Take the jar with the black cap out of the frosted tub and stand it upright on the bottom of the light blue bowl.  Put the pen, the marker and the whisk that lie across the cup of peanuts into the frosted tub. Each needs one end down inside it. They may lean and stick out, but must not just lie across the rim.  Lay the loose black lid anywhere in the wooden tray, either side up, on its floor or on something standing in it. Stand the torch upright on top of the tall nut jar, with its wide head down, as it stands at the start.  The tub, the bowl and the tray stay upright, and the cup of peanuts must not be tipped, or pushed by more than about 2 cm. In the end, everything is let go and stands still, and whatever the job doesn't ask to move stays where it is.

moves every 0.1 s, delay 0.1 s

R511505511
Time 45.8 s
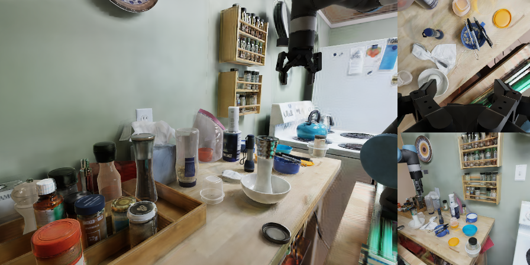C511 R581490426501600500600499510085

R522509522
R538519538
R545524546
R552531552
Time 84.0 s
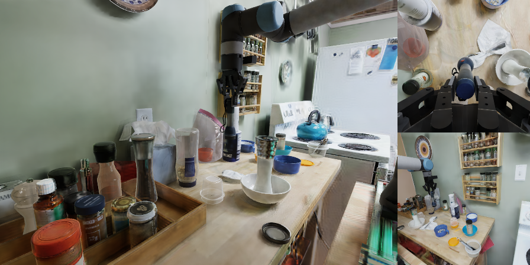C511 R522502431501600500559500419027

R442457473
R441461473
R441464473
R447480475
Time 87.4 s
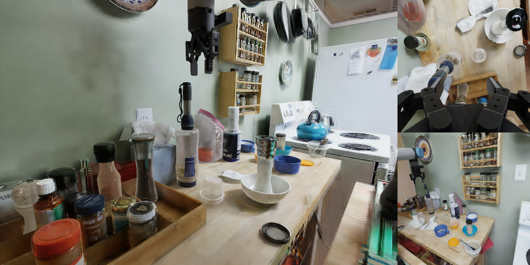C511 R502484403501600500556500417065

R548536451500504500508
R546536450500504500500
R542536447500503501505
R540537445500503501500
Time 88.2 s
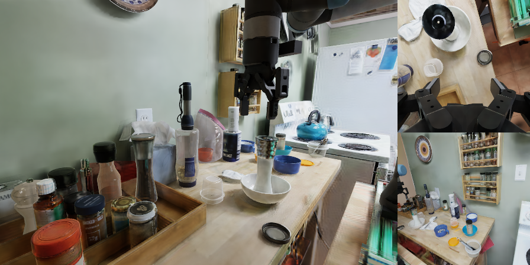C511 R533513365501600500548499412076

R519565465
R516569472500502501500
R510569484
R507564489
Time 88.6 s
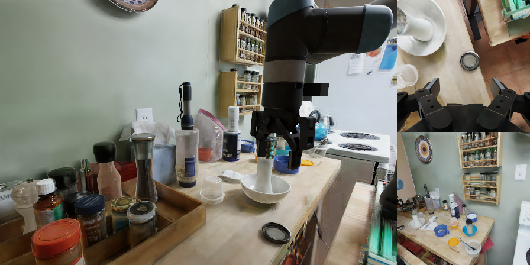C511 R540536353500600500546500411076

R503548495
R502535497
R500520499
R501514499
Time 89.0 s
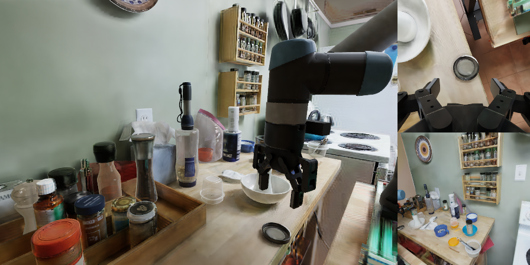C511 R541553351500600500545500411076

R500506499
R501503499
hold
hold
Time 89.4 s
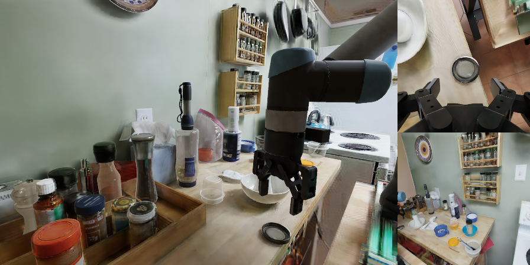C511 R541555350500600500545500411076

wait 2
R500513500
R501527500
R501538500
R501539500
R501531500
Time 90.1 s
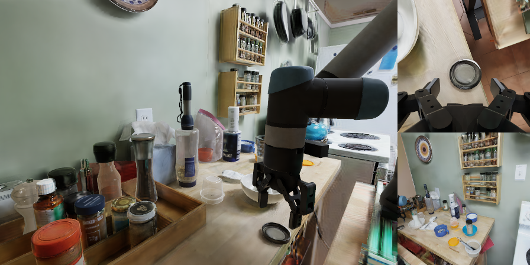C511 R541565350499600500545500411076

R501522500
R500511500
R500507500
R500503500500501499460
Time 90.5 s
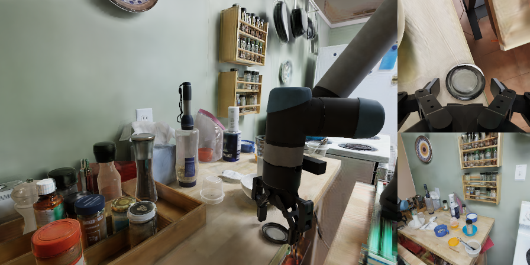C511 R541572350500600500545500411076

R501501500500501499460
R500500500500500500460
R500500500500500500460
R500500501500500500460
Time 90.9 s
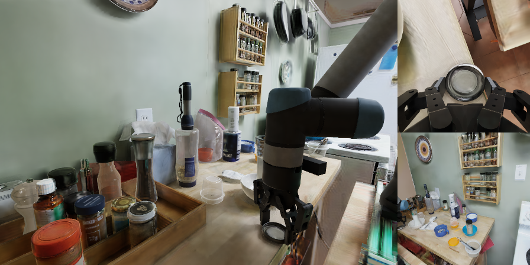C511 R541572350500600500544500410058

R500500501500500500460
hold
hold
hold
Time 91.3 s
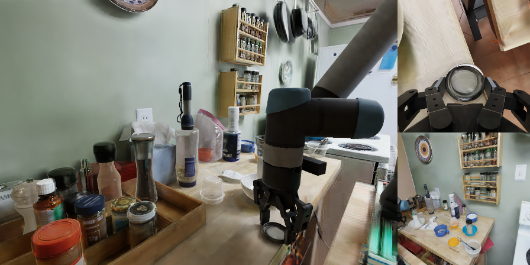C511 R541572350500600500544500410058

R499487500
R499475500
R479465504500502501490
R461465507500503501490
R440470511500505501490
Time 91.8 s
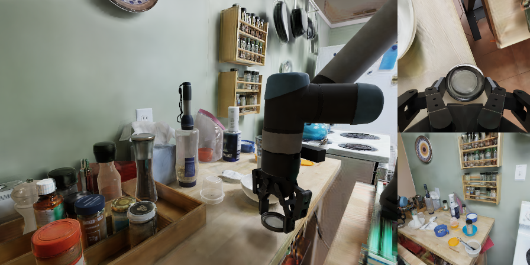C511 R538564351500600500543500410058

R434475512500505500490
R429481514500505500490
R429482514500505500490
R430486514500505500490
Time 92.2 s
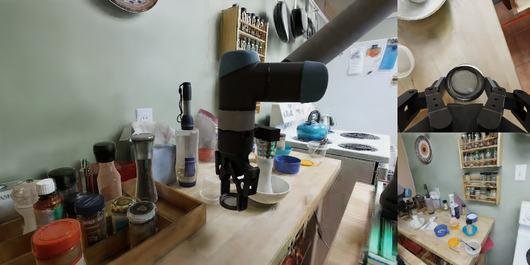C511 R514555355500600500538500408058

R429488513500505500490
R438495512500505500490
R446500511500504500490
R465507508500503500490
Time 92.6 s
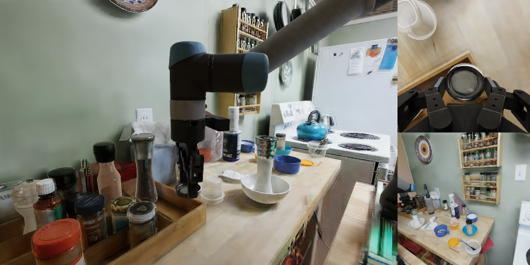C511 R490551360500600500533500405058

R477511505
R492509502
R496504502
hold
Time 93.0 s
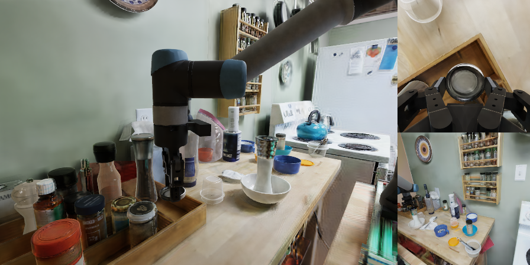C511 R483554361500600500531500405058

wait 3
R500511501
R501522502
R501532502
R501533501
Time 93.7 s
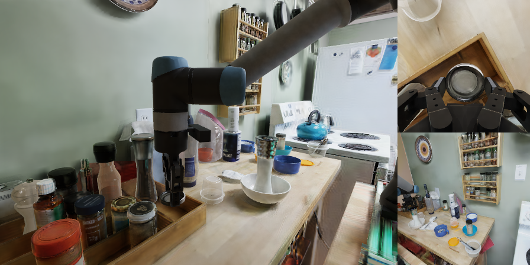C511 R482559362500600500531500405058

R501528500
R502521500
R502513500
R502509500
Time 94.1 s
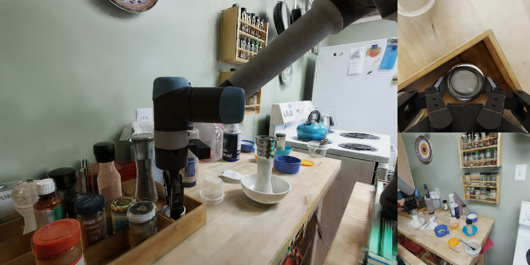C511 R482568362500600500531500405058

R502504500500501499514
R502502500500501499511
R501501500500500499511
R501501500500500500505
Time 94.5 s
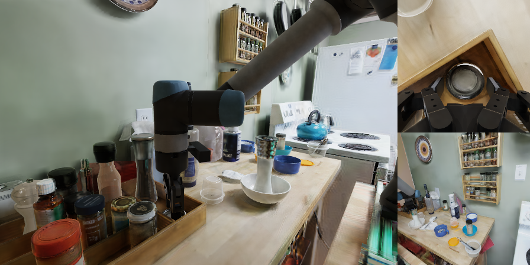C511 R483569362500600500530500405069

hold
hold
hold
hold
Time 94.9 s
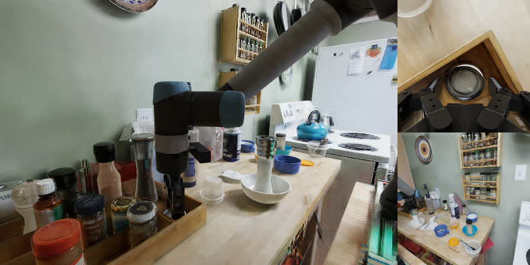C511 R483569362500600500530500405069

R499489500
R499478500
R501459498
R503449496
R509442490500500501510
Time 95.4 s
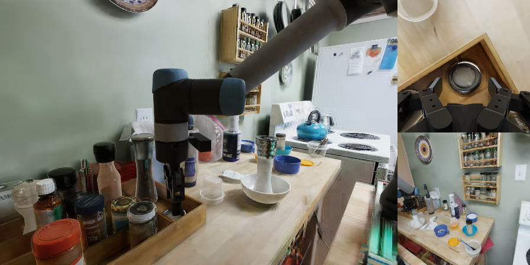C511 R483560362501600500530500405069

R514443485500500501510
R516452484500499500513
R514462485500499500505
R508476490500500500506
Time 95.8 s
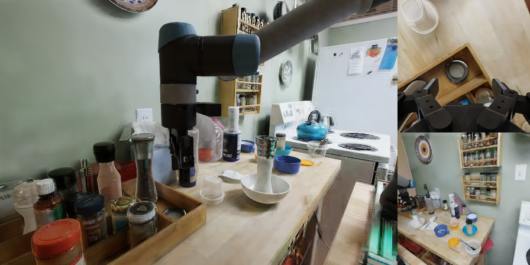C511 R489541357501600500530499405083

R505483492
R502493496
R501496497
R500498498
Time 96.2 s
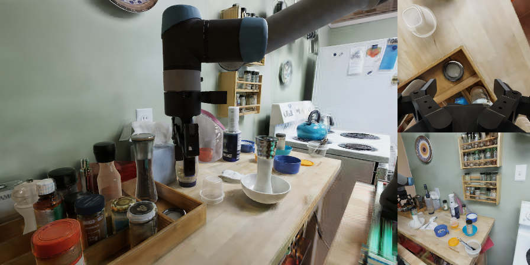C511 R490537355501600500530500405085

R500498498
R500498498
hold
hold
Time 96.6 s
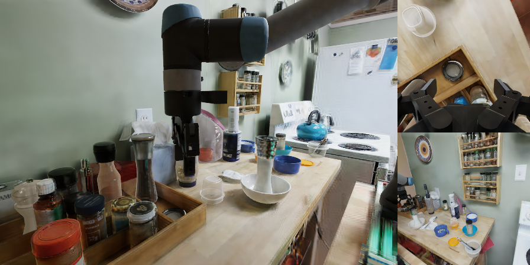C511 R490537355501600500530500405085

hold
hold
hold
hold
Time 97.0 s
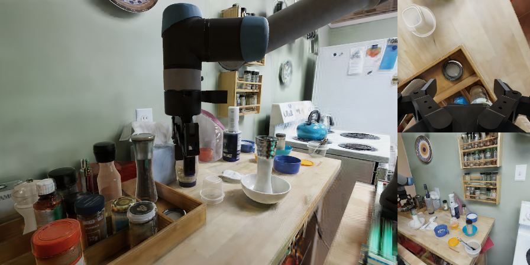C511 R490537355501600500530500405085

hold
hold
hold
hold
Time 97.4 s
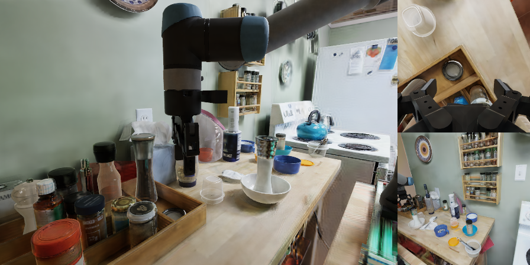C511 R490537355501600500530500405085

done
